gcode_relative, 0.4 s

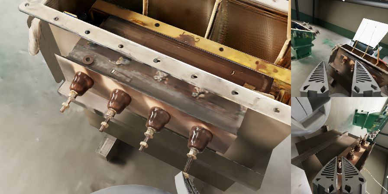R 405 -106 765, 78 29 -56, 26 65 71, 15. L 353 263 976, 93 0 -37, 13 -94 32, 119. Camera 246 -39 1433, 47 5 -88, 10 -100 0

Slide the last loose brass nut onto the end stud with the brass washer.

T1 G91 G1 X3.8 Y-1.1 Z-0.6 A0.0 B0.0 C0.0 S10.6
